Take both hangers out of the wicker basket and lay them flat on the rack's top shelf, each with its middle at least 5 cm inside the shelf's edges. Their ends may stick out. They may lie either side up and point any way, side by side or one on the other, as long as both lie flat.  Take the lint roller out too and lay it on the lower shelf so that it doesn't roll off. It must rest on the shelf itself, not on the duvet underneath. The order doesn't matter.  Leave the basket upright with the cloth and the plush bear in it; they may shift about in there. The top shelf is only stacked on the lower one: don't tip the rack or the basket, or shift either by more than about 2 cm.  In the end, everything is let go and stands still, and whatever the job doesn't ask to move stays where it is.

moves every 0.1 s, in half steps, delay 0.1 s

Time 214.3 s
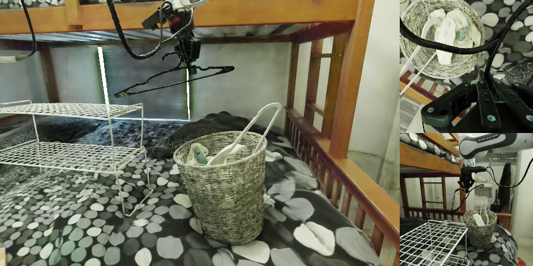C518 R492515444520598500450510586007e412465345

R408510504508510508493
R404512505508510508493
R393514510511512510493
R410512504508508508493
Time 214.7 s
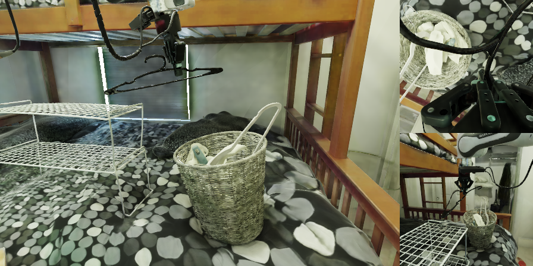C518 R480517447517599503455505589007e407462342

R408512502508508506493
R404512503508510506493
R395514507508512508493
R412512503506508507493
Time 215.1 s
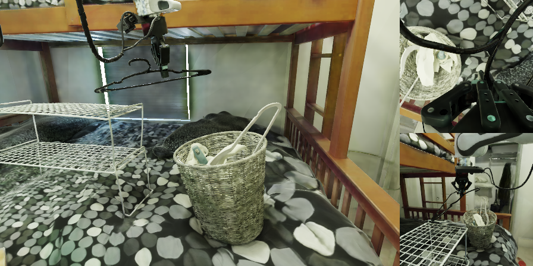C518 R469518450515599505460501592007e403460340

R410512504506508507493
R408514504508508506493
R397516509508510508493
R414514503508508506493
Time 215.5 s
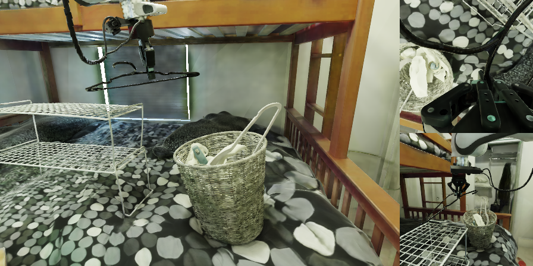C518 R458520453513599507464498593007e399459339

R412512503508508506493
R408514504508508506493
R399516506508510508493
R416512502506508507493
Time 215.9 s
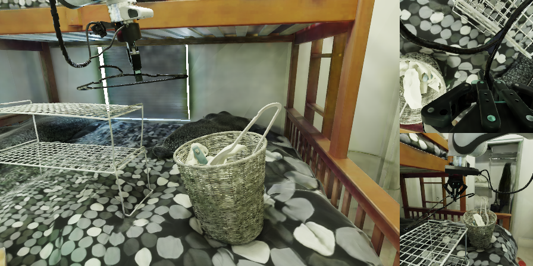C518 R446521456511599510468494595007e396458337

R414512503506508507493
R410512504506510507493
R399516508508510508493
R416512502506508507493
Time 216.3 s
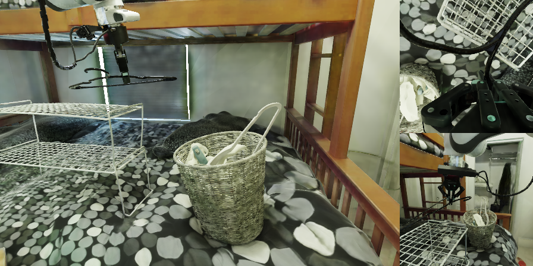C518 R435523459510599512473491596007e393457336

R414512503506508507493
R412512503508510506493
R407514506508510508493
R420512501506508507493
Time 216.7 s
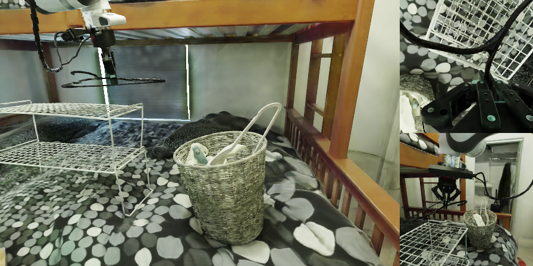C518 R424524463508599515477487596007e391456335

R428512499506506507493
R437510497505506505493
R442508498505506505493
R447508494503506505493
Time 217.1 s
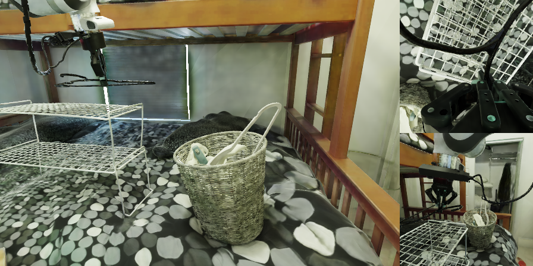C518 R415526465507598517480485597007e389456335

R453506493503504505493
R459506492503504505493
R463504493503504503493
R465504490
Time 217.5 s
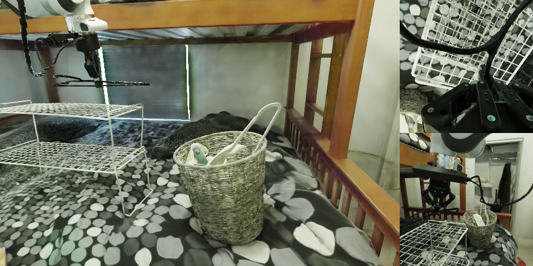C518 R410527466506598518483483597007e388456335

R465504490
R467504492503502503493
R473504490
R481504488
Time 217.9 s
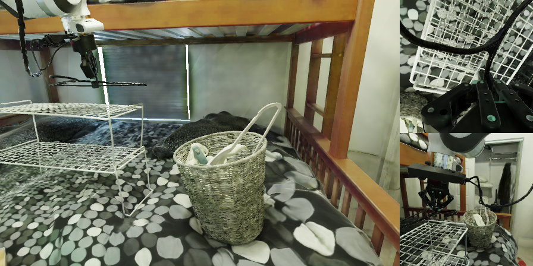C518 R406527467506598519484482597007e388456335

R484502485
R486502485
R486502485
R486502485
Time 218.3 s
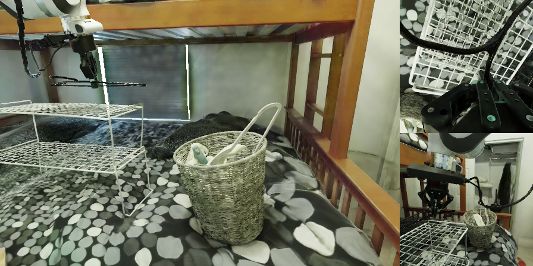C518 R406527467506598519484482597007e388456335

R486500487
R491500490
R496500493
hold
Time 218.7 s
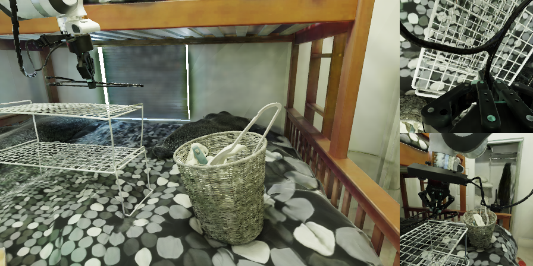C518 R404527466505598519484482597007e387455333

hold
R503500503
R501500504
R499500504
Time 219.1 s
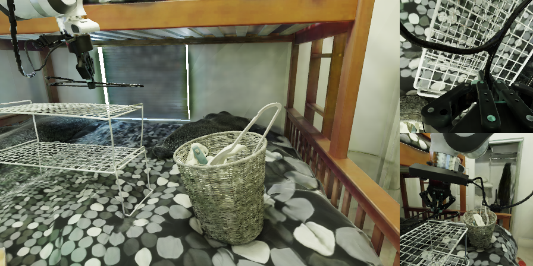C518 R404527465505598520485481597007e386455333

R499500504
R499500504
R501500504
R501500504
R501500504
R474512513497500503493
R448524521
R438530524495500503493
R425534531495502503493
R424536535493502504493
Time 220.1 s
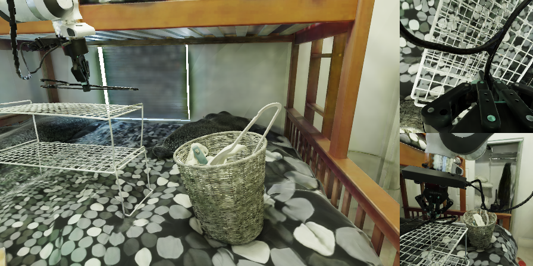C518 R397531466503598518484483597007e386456334

R434532535494502501493
R436534534494502501493
R444532532494504499493
R450530531494504499493
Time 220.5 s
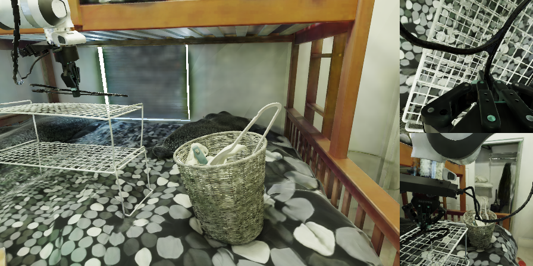C518 R386536469500599516483485597007e388457339

R457526527496504499493
R470524522
R480524517
R487522515
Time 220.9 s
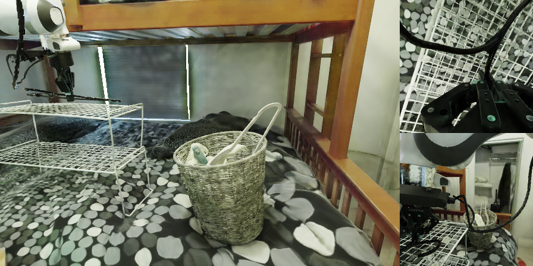C518 R380540471499599514483486598007e389459343

R489520515
R489518515
R489518513
R491518513
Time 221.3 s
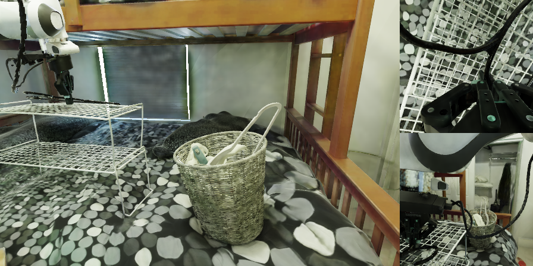C518 R378543472499599514484486598007e389460345

R492516510
R496512509
R498508507
R498508507
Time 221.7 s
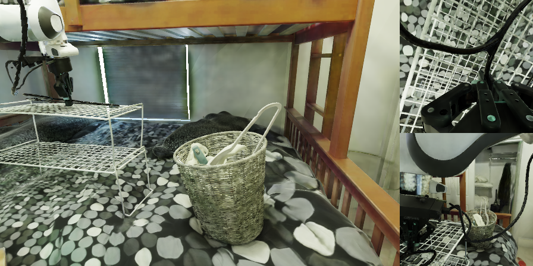C518 R377544473499599514484486598007e389460346

R498506507
R499506506
R499506506
R499506506
R499504504
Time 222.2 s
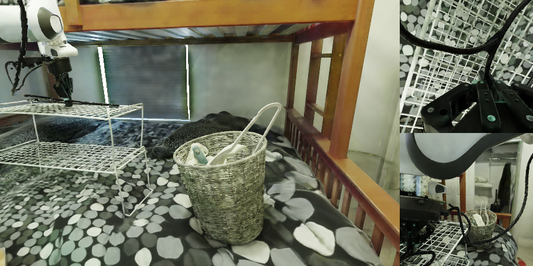C518 R377545473500599514484487598007e389460346

R501502504
hold
hold
hold
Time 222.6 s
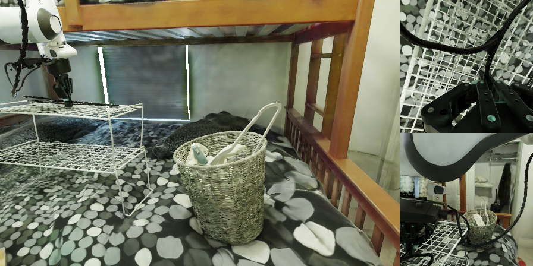C518 R376545474501599514485487598007e389460347

hold
hold
hold
hold
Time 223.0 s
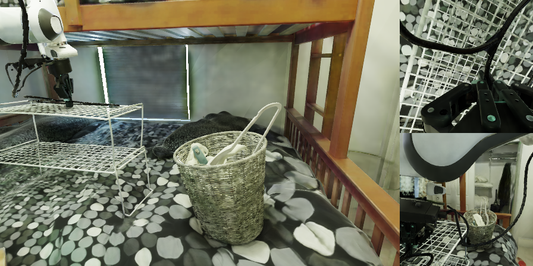C518 R377545474501599514485487598007e389461347

hold
R500498498498500500515
R500498498498500500515
R500498498498500500515
R499500496498500500506
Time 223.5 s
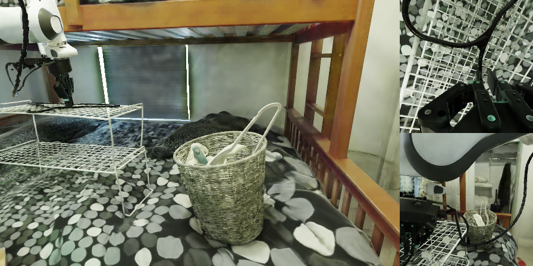C518 R377545474501599514485486598019e389461347

R499500496
R499502496
R499502496
hold
hold
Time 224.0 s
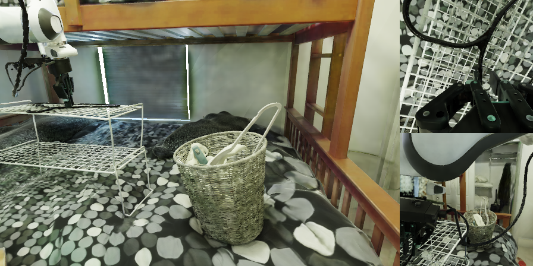C518 R377545474501599513485487598022e389461347

hold
hold
R502452493
R505406486
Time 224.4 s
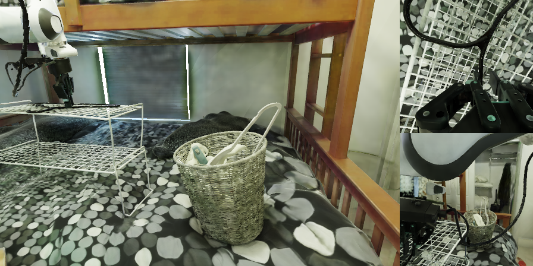C518 R377545474501599513485487598022e389461347

R529400474501498498500
R550412461505496495500
R572436449504496491500
R587462442504496491500
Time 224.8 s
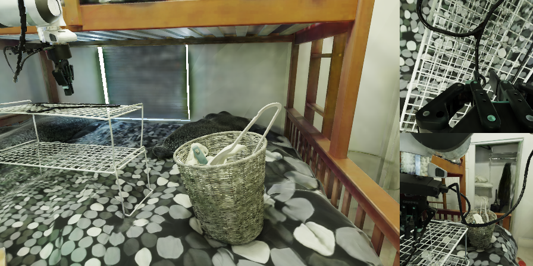C518 R380532473502599514486487598022e388459344

R592480438505496488500
R593492434505496488500
R569498444506496490500
R567496446508496490500
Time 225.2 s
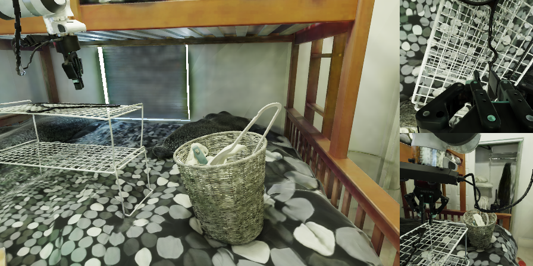C518 R393528467506599514485487598022e387457337

R572496449510494489500
R584494446510494489500
R567496455510496491500
R569496454510496491500
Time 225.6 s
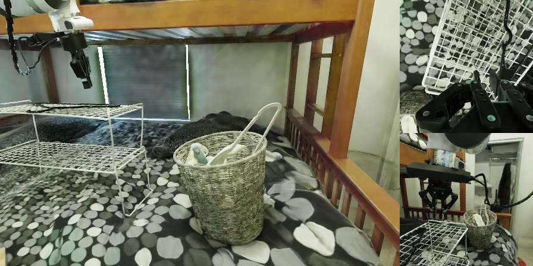C518 R404526461510598515483487598022e385455331

R571496452510494489500
R582496447511494487500
R565498455510496489500
R569498454510496489500
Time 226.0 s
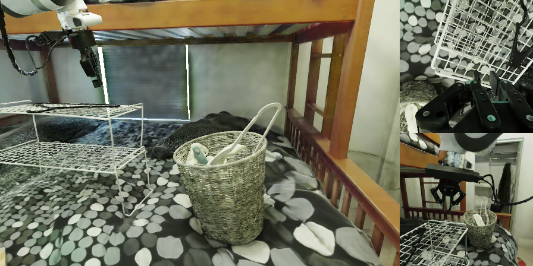C518 R414525456514598517482485597022e383454326

R571496452510494489500
R582496449512494489500
R565498455510494489500
R567500455510494489500
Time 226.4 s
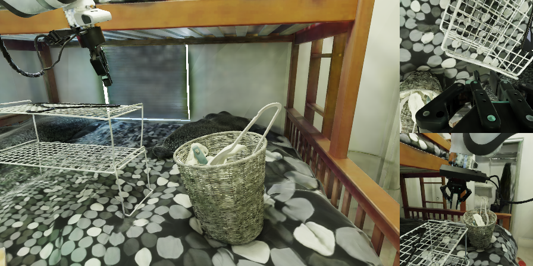C518 R425523451517597519481484597022e382453322

R569500454510494489500
R578500450511494487500
R564500458510496489500
R565500455510496489500
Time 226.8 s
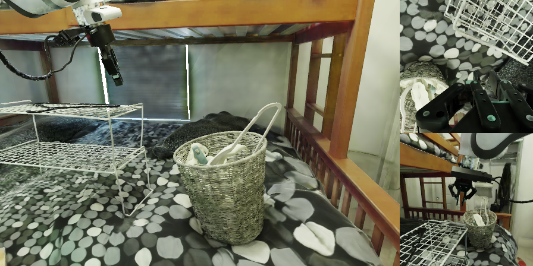C518 R436522446521595522479483596022e381453319

R569500454509494487500
R580500449509494485500
R563502456509494487500
R565504455509494487514
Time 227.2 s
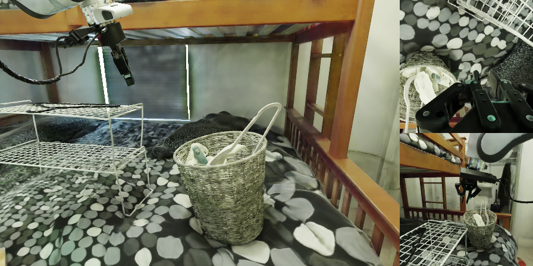C518 R447522441524594524478481596022e380452316

R569504454509494485514
R580504449509494485511
R563504456507494488500
R565504455507494486500
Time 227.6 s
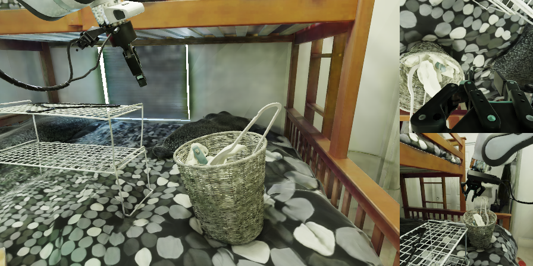C518 R457522436527593526476480595036e380452315

R567504455509494485500
R578504450508494484500
R563504456507494486500
R565506455507494486500
